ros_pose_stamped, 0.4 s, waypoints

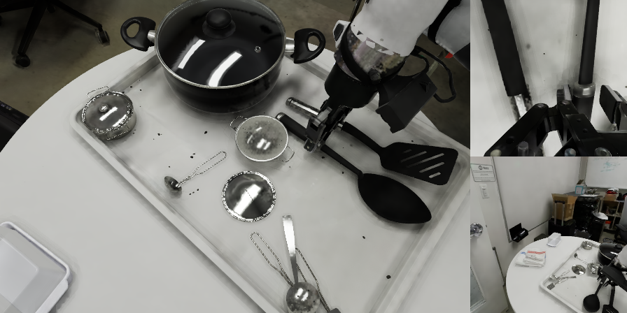R 505 45 25, 31 1 -95, 95 4 31, 36. Camera 809 165 536, -30 -34 -89, -74 67 -1
pose: {position: {x: 0.5051, y: 0.0445, z: 0.0247}, orientation: {x: 0.684, y: 0.713, z: 0.110, w: 0.108}}
gripper: {position: 0.0359}

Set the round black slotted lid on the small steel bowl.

pose: {position: {x: 0.5127, y: 0.0439, z: 0.0641}, orientation: {x: 0.686, y: 0.711, z: 0.109, w: 0.107}}
gripper: {position: 0.0361}
